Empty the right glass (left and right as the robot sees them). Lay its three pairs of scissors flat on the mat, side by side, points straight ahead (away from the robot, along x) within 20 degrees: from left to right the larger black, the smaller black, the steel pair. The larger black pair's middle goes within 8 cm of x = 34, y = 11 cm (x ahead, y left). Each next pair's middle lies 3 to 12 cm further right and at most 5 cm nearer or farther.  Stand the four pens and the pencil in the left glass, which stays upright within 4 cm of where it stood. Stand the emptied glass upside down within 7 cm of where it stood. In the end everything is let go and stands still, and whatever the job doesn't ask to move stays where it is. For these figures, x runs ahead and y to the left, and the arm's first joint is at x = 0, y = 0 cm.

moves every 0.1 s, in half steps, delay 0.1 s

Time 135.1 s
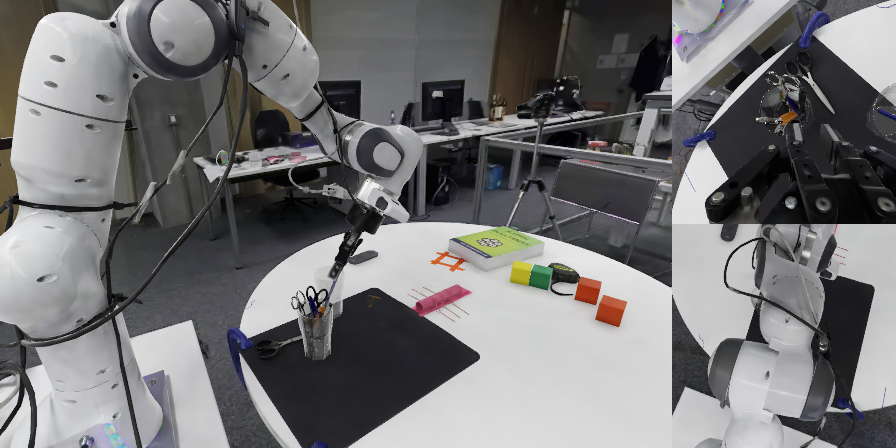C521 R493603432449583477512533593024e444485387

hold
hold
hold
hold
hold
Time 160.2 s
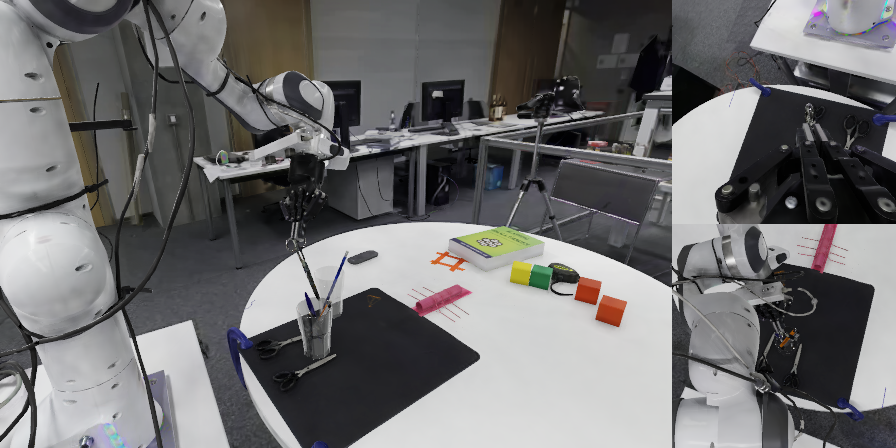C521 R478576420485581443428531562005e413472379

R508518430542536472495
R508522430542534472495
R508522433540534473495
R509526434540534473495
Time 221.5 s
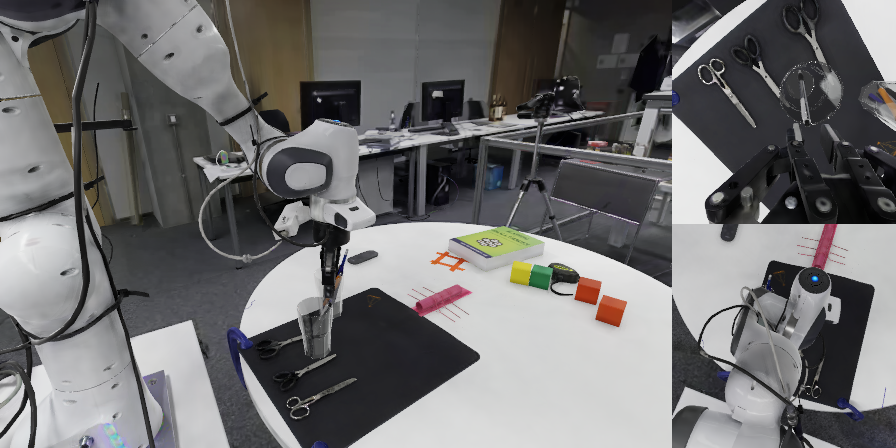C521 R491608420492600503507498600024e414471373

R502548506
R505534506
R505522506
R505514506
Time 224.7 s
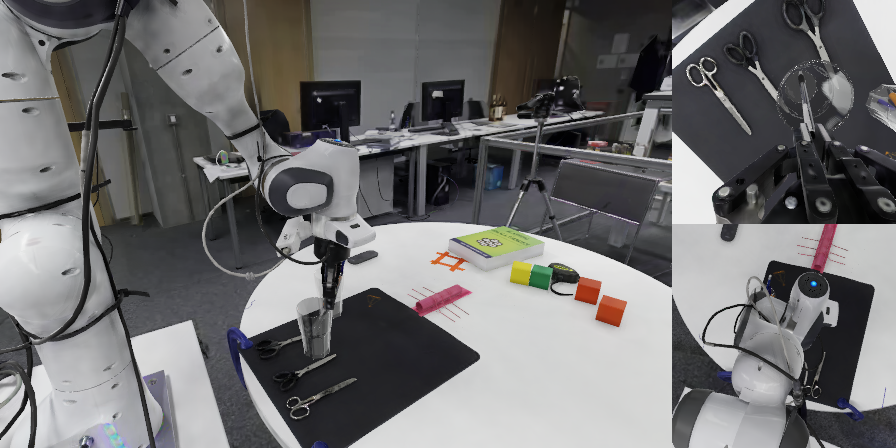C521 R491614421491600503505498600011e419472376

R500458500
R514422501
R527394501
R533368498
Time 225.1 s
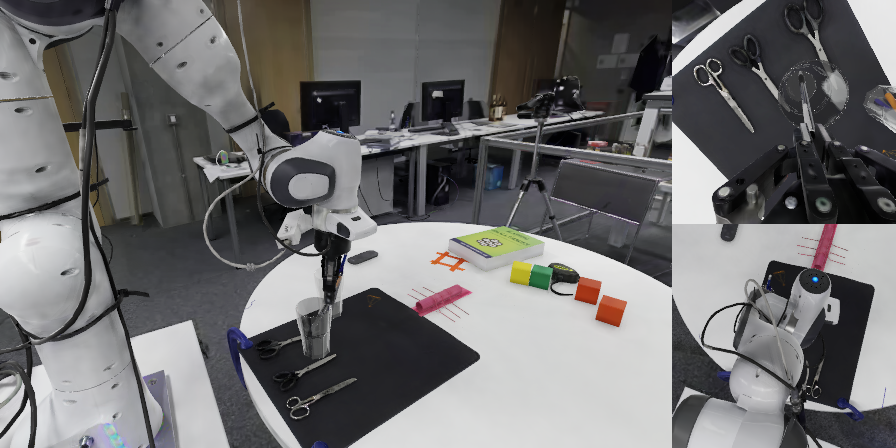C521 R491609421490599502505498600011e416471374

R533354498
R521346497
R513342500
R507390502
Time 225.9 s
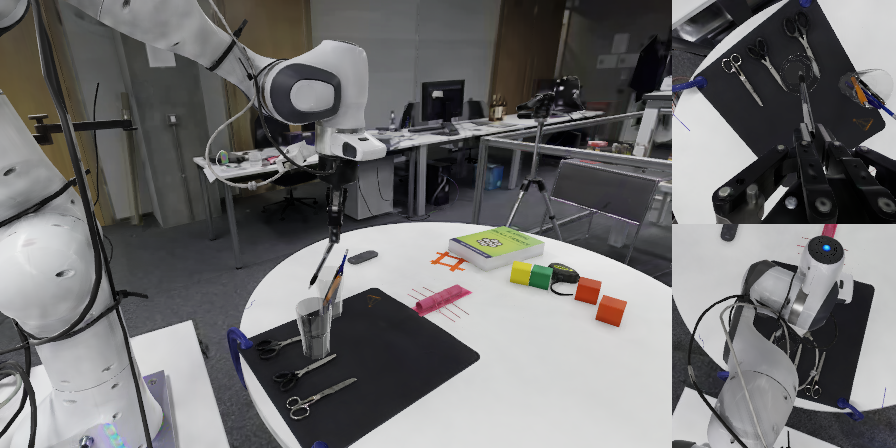C521 R495575420491600502505498600011e401469365

R507510505
R508510506
R508508506
R508504506
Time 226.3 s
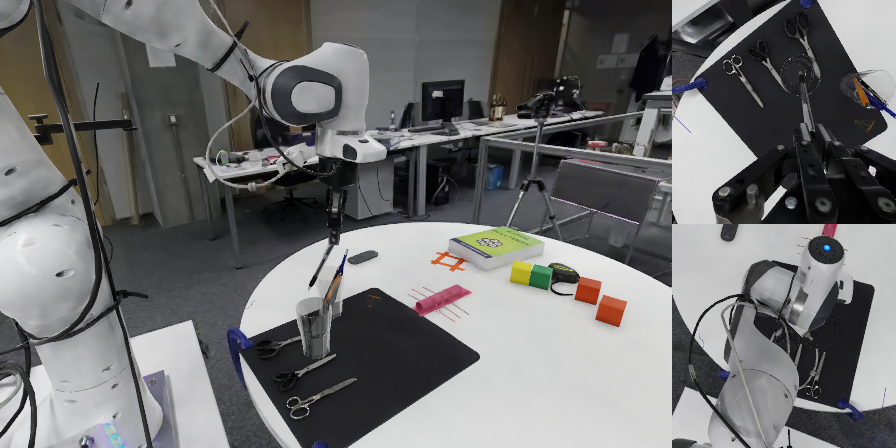C521 R495577420490599502505499600011e402469366

R508500509
R508498509
R504498507
R501498504
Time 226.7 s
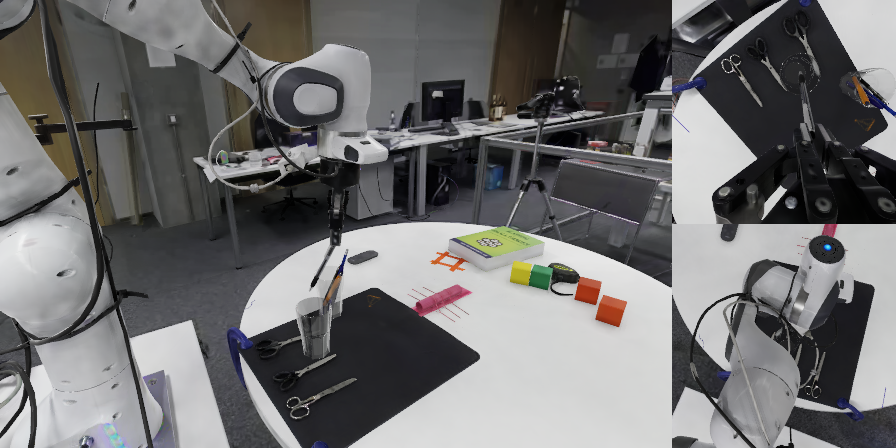C521 R496577420491600503506498600011e402469366

hold
hold
hold
R500500524503484497490
R498498547505468493490
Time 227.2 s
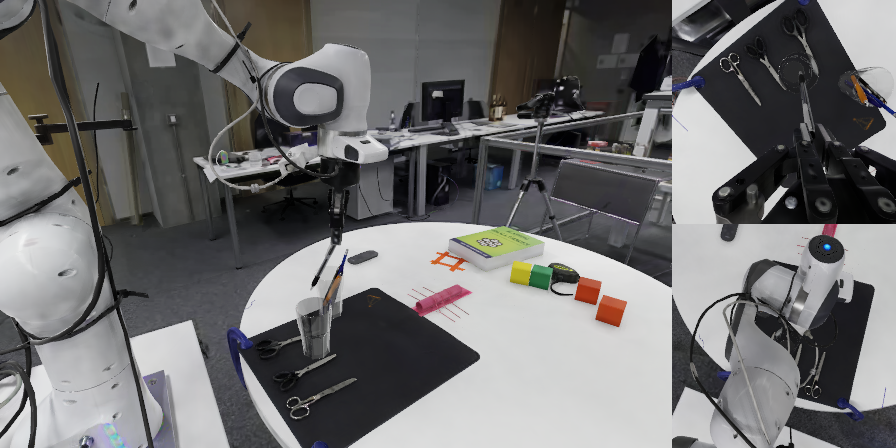C521 R496577421491600503505498600011e403469366

R498498568508454491490
R497498576508446491490
R499498578508442491490
R499498578508440491490
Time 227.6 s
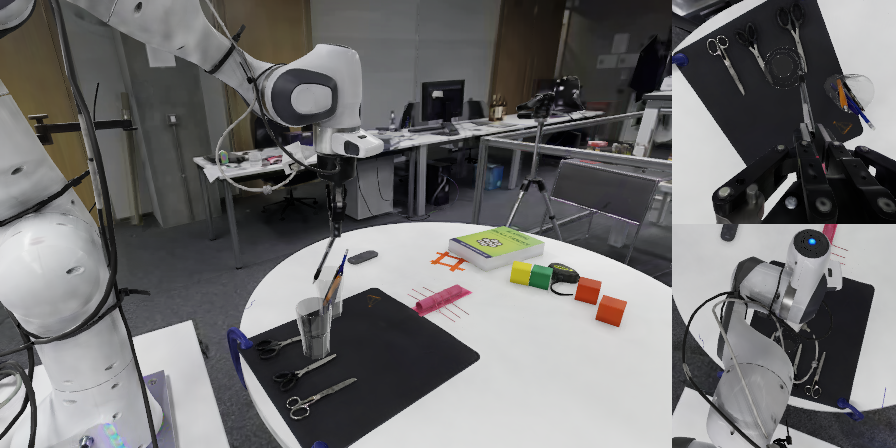C521 R496576431496600505482495598011e403469367

R500498579508440491490
R498498581508442491490
R498498581508442491490
R497498582508442493490
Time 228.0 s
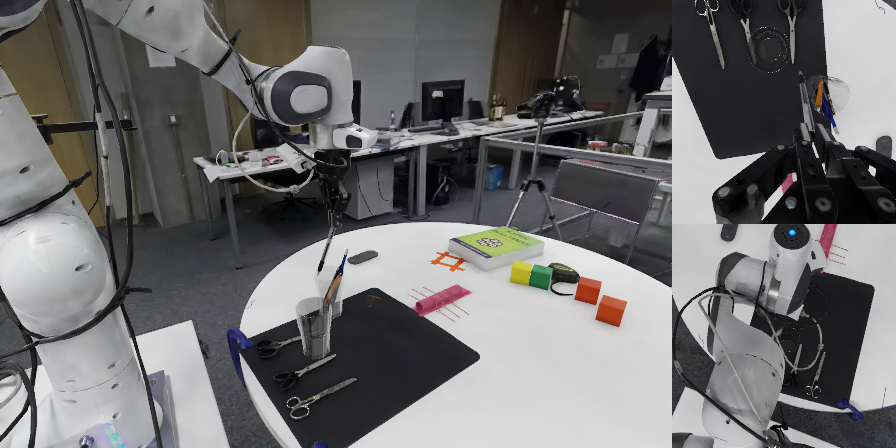C521 R496575443501600507456494589011e406470369

R498500581508442493490
R500500582509442492490
R500504579509444492490
R499508575508446493490
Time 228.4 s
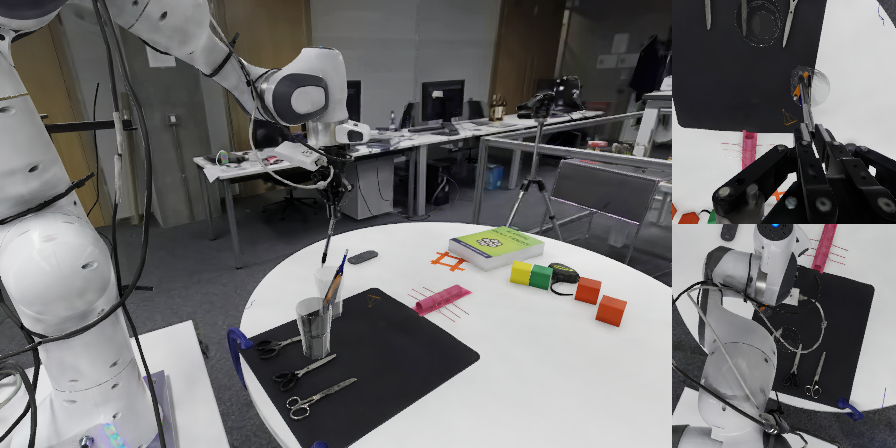C521 R495575453503599510436494576010e408470372

R498516568506452495490
R500524561507456496490
R499546545506468498490
R501564528504478499490
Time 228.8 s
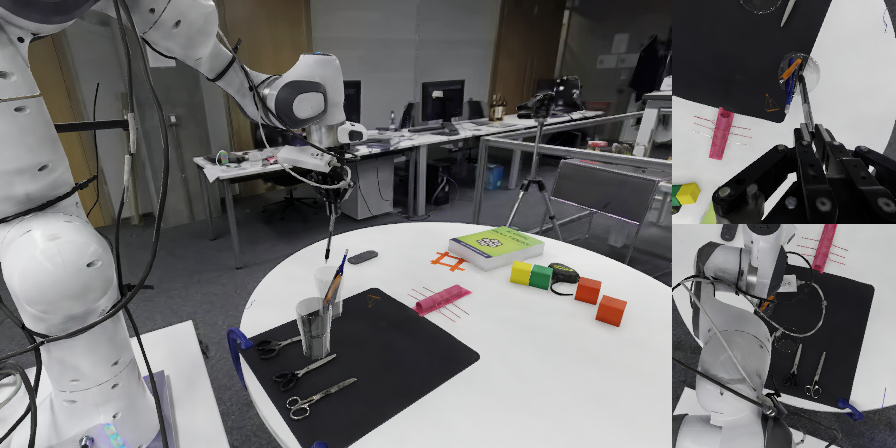C521 R495578463504599514419495559010e412471377

R499582514503486500490
R495594504504490502490
R492594499504492502490
R489590496503494500490
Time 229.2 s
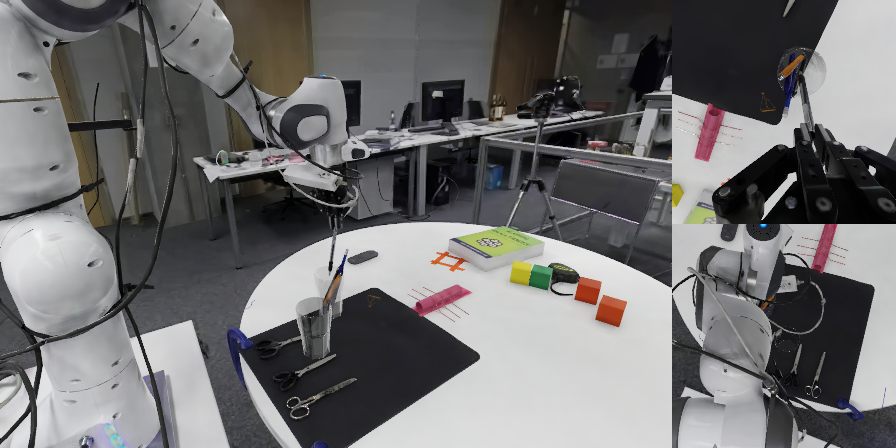C521 R496590464504599514417495556010e417473382

R489580494503494500490
R488568495503494500490
R489556496503494500490
R490546495503494500490
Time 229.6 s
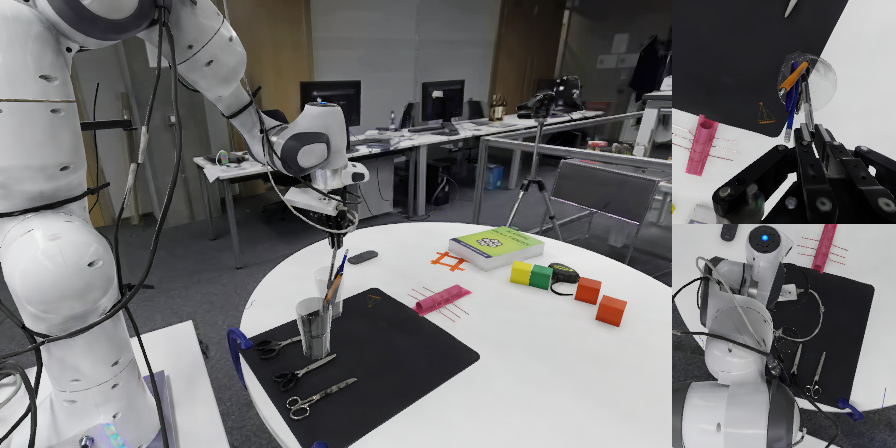C521 R495602464504599514417495556010e421475386

R492532497503494500490
R490526495504494502490
R490520495504494502490
R489520494504496502490
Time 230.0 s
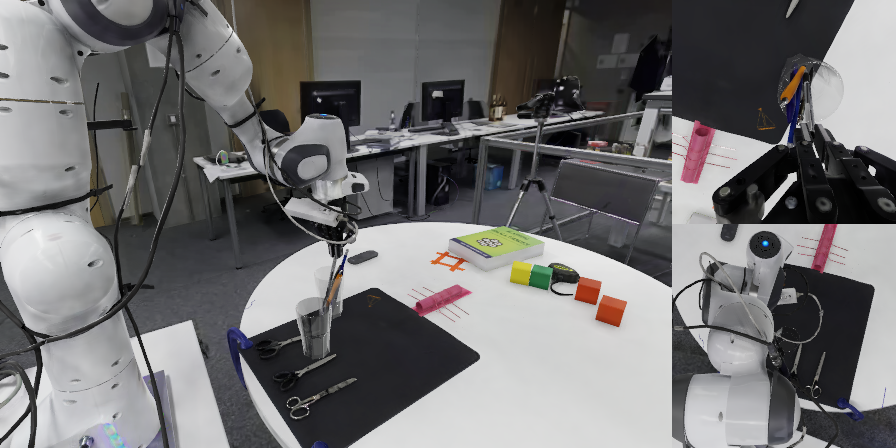C521 R495606464503599514417495556010e423476388

R489520494
R488522492
R488522492503494500490
R489516494503494500490
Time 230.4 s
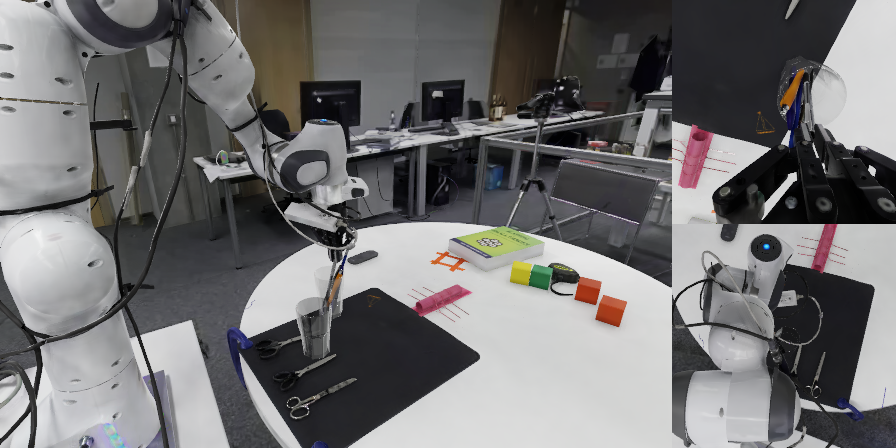C521 R495609463503599514417495556010e424476388

R490510495503494500490
R489506496
R490502498
R492502497
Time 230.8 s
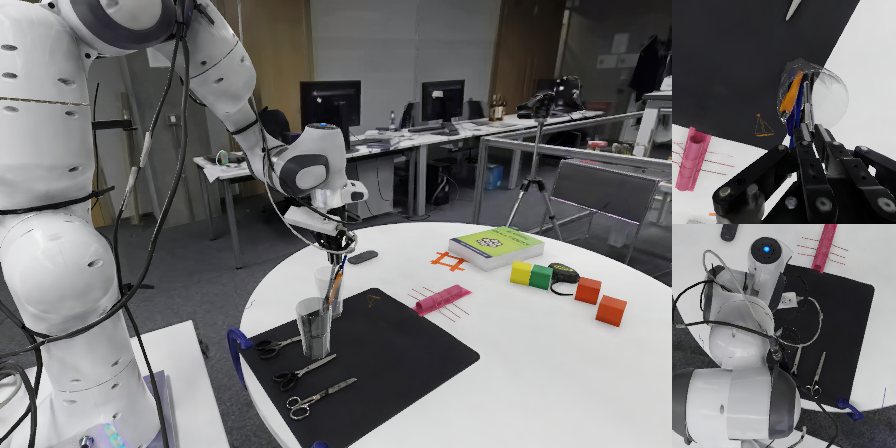C521 R494610463503599515416495555010e425476389

R496498495
R498496494
R499496496
R497494497
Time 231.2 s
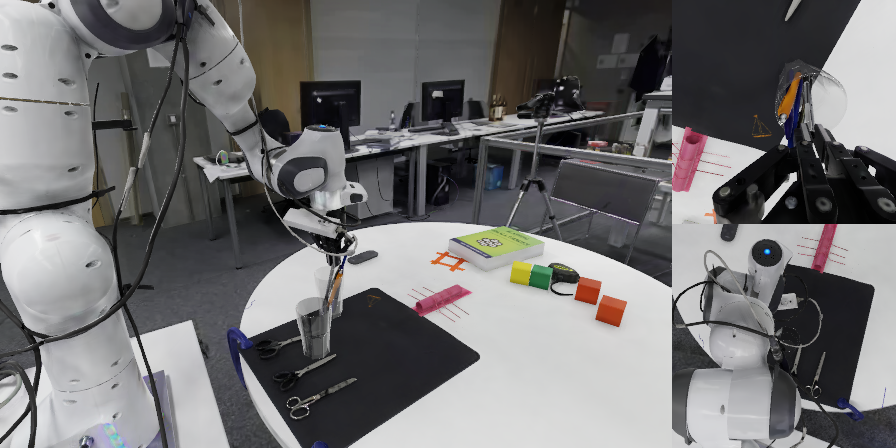C521 R494611463503599515416494554010e425476389

R499494498
R499494498
R499496498
hold
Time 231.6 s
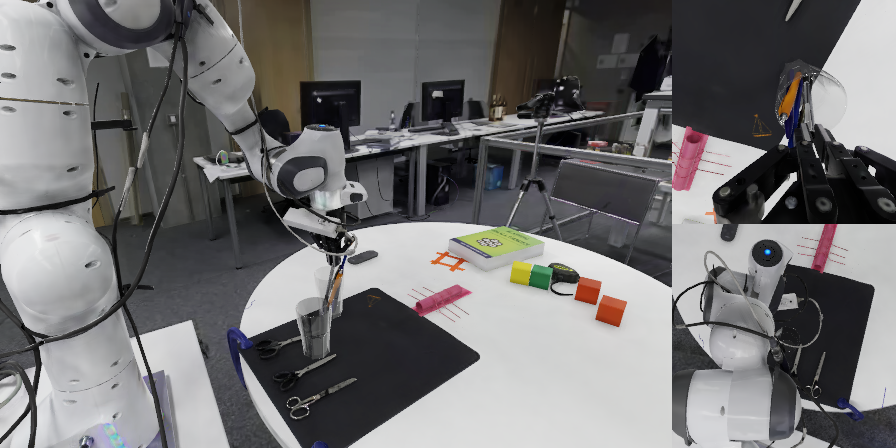C521 R494610462503599515416494554010e424476388

hold
hold
hold
hold
R500500500500500500514
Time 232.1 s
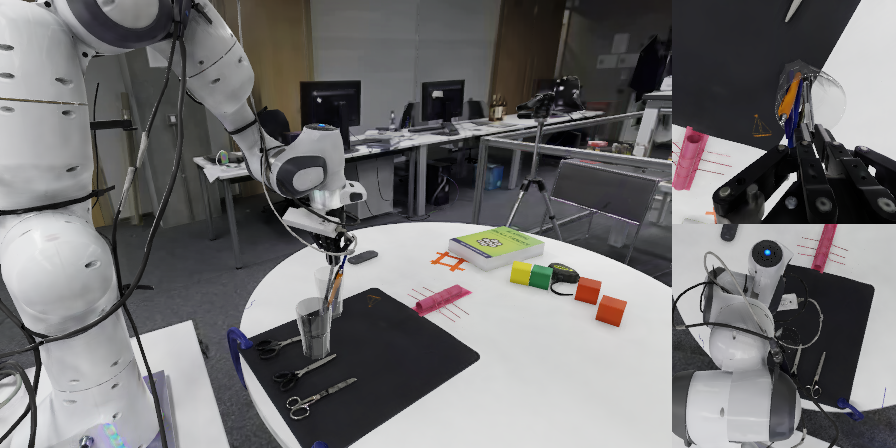C521 R494610462503599516416494554010e424476388

R500500500500500500514
R500500500500500500514
R500500500500500500506
hold
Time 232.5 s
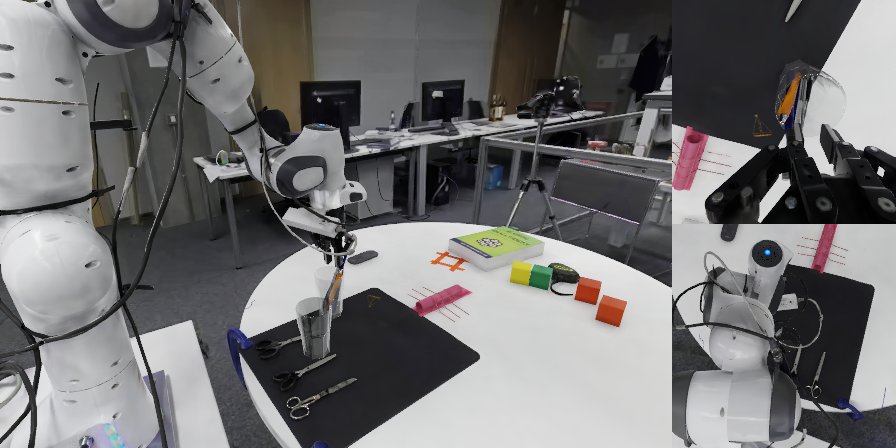C521 R494610462503599516416494554024e424476388

hold
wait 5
R499472496
R498442491
R494432463
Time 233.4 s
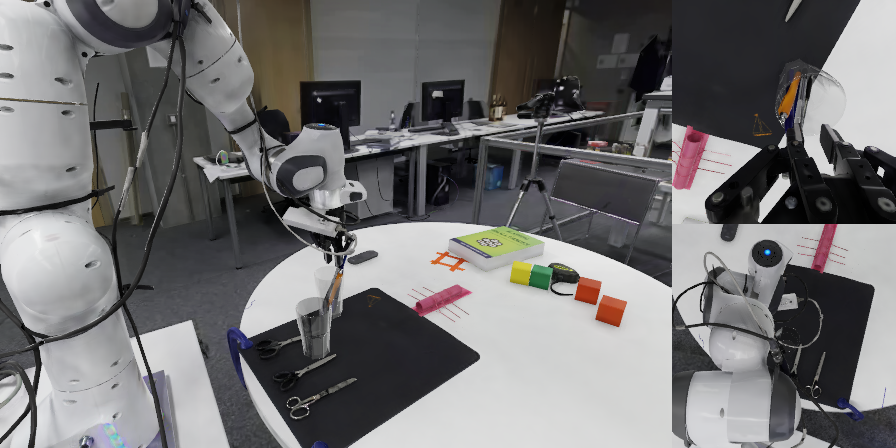C521 R494608463504599516416494554024e423475386

R491430434501500502500
R489442417
R487458411511492501506
R485470415520484501506
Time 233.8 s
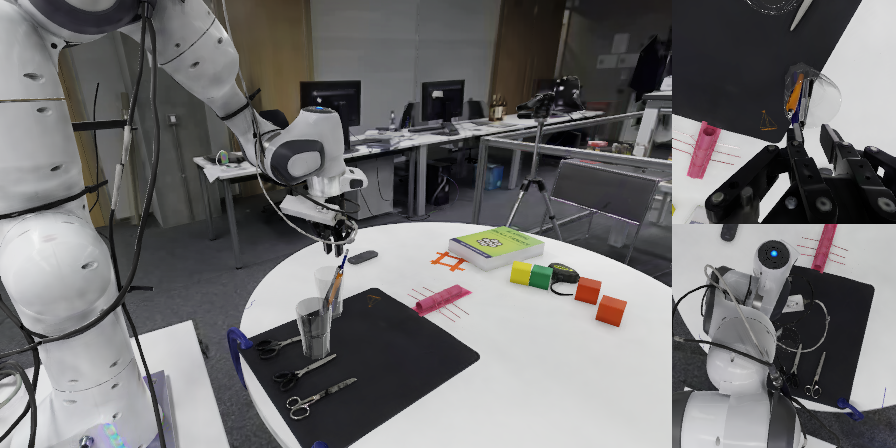C521 R494599454504598519416493553025e416472379

R485482421528478499510
R488486425534476497506
R494490431537474494511
R495492436539472493507
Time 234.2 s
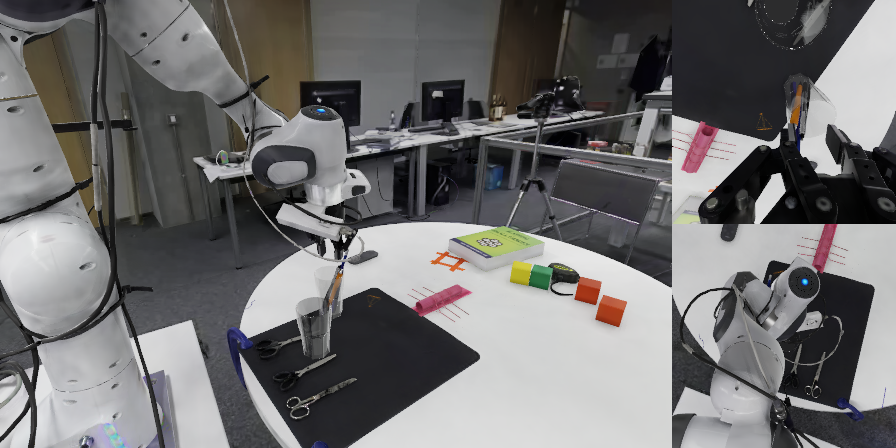C521 R492597443500594535411484542037e410470372

R493492443540470492511
R489492451543470495506
R488490455544468496511
R489490457546468495507
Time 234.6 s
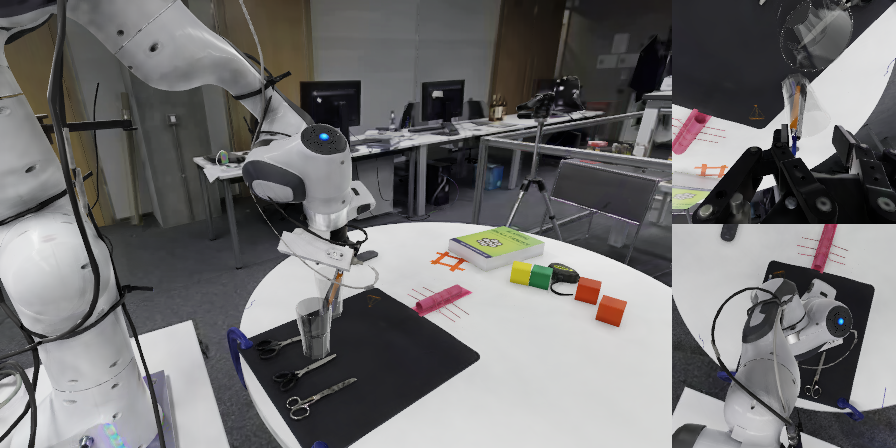C521 R491597434496584554405480525050e409470366

R492490457546468495512
R495492454546470495507
R499496453544470496511
R502504451544470496506
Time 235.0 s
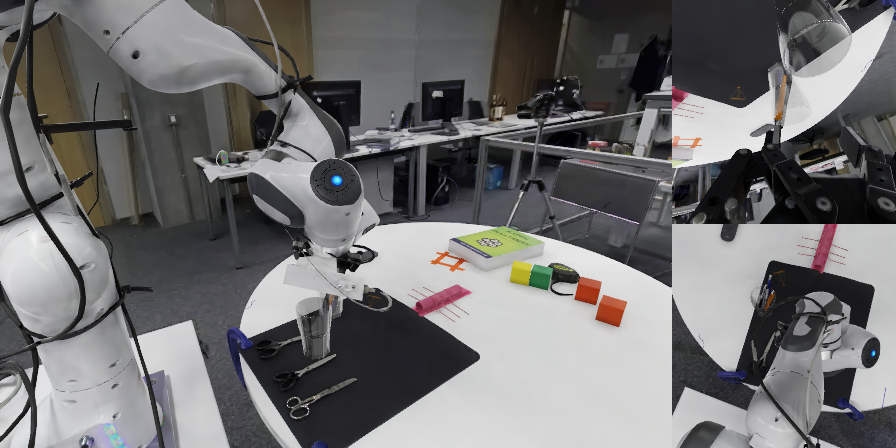C521 R489595427488569571402478505064e411470364

R508512451543470497511
R514520451543470497506
R519530452541470499510
R519538452541468499505
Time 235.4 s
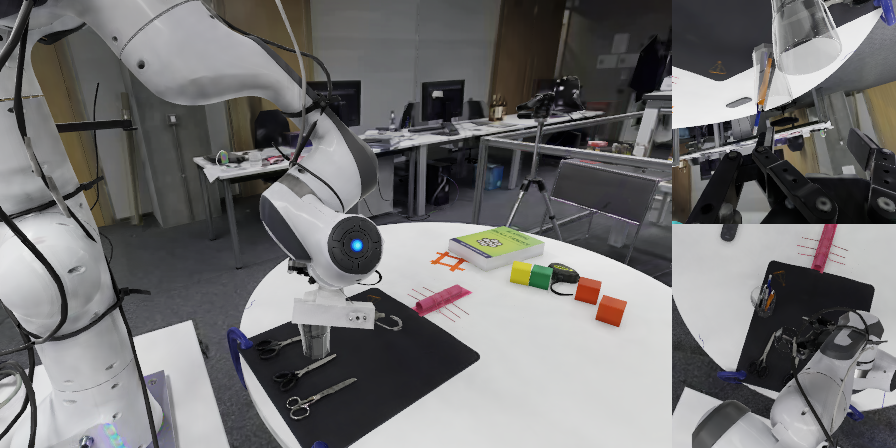C521 R487594421479550584403482486076e421472366

R519552455538468499509
R519562455538468499500
R517584462540468500506
R516596470537468500500
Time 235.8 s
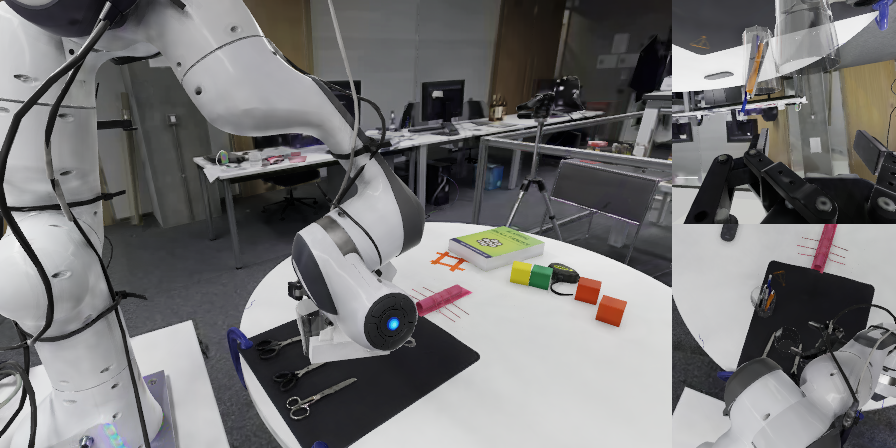C521 R487598415468532589405491470085e440480372

R514590480528472502500
R512586490522476504500e623604486
R510572494517480504500e594582440
R509556492515482503500
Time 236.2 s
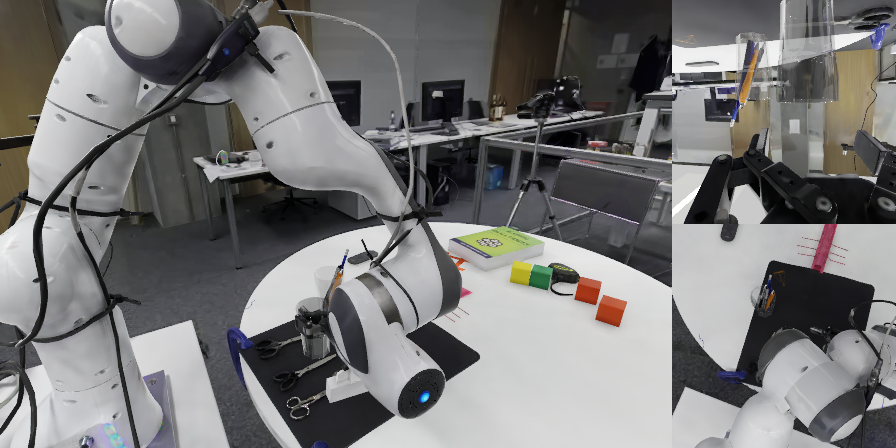C521 R487610415459520589409495460086e457492373

R508546482513486500500
R509542479509488498500e540548418
R507540483507488499500
R502540487506486498500
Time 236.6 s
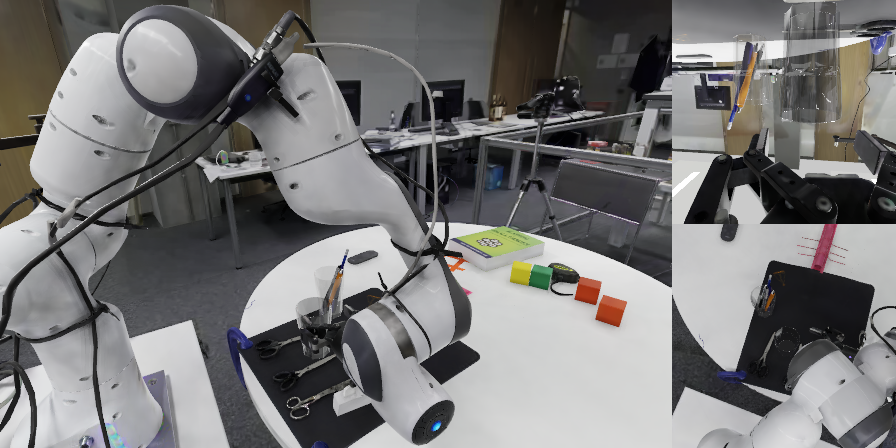C521 R488613413457513589410498457086e464498362

R501544492504486499500e530546455
R499544493503486497500
R499542490503488497500
R499536490502490499500
